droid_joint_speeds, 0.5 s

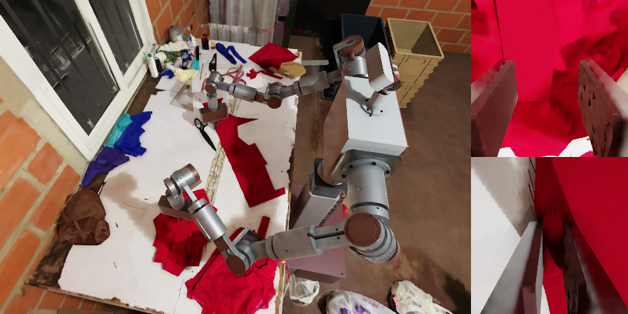R joints 151 -94 -80 -39 -11 100 57, 624 -293 15, -1 -1 -100, -87 -49 1, 9. L joints -139 -83 130 -78 -36 112 51, 600 325 139, 0 0 -100, -100 3 0, 30. Camera 321 656 1183, 10 -54 -83, -98 -19 0

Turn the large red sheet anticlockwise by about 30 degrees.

[0.00, 0.00, 0.00, 0.01, 0.00, 0.00, 0.00, 0.72, 0.00, 0.00, 0.00, 0.00, 0.00, 0.00, 0.00, 0.64]
